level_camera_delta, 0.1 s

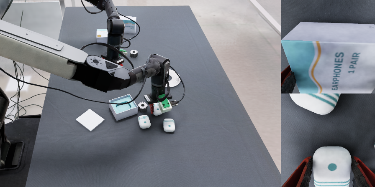R 101 802 708, 5 99 -14, -93 0 -38, 46. L -115 785 931, -10 99 -13, 78 0 -62, 88. Camera 820, 3 71 71, 100 -4 0

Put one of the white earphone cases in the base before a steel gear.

R500500500500500500493 L500500500500500500493
